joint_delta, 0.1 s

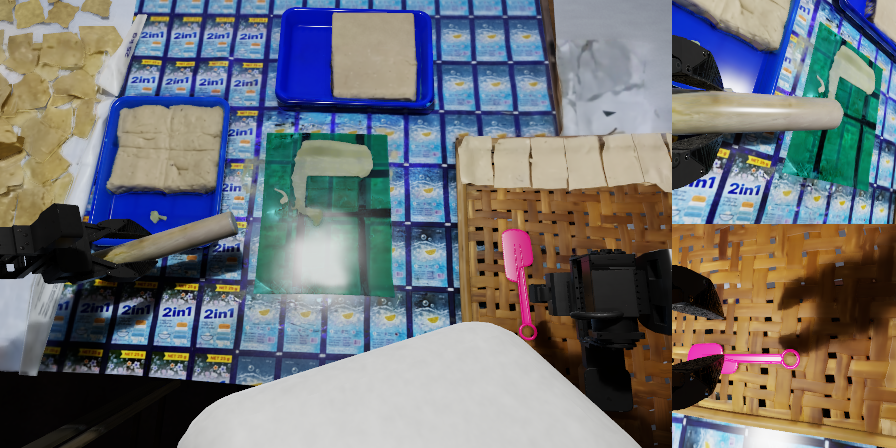R joints -3 -79 21 -137 43 -37 87, 268 -335 154, 17 -25 -95, 5 97 -24, 36. L joints 1 85 -28 -103 33 2 -42, 375 330 108, 22 -58 -78, -96 -26 -8, 43. Camera 155 17 871, 32 -1 -95, -4 -100 0

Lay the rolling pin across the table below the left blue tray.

R500500500500500500500501 L498435458589389409431457
